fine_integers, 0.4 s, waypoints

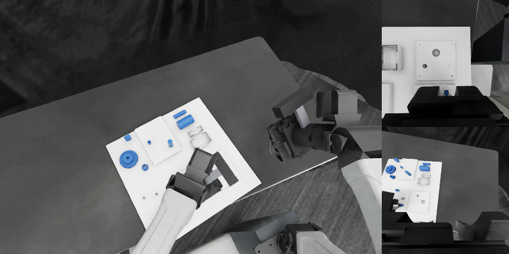R 239 -316 173, 54 11 -83, 18 -98 -1, 59. L 238 -64 28, 3 -36 -93, -99 -10 1, 7. Camera 147 0 762, 38 -18 -91, -43 -90 0
23875,-31588,17343,-29355,-2679,-8871,5939,23792,-6384,2838,21282,-19117,3881,684

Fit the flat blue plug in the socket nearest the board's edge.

23851,-31579,17314,-29355,-2679,-8871,5946,23637,-6474,2893,21272,-19108,4087,3570
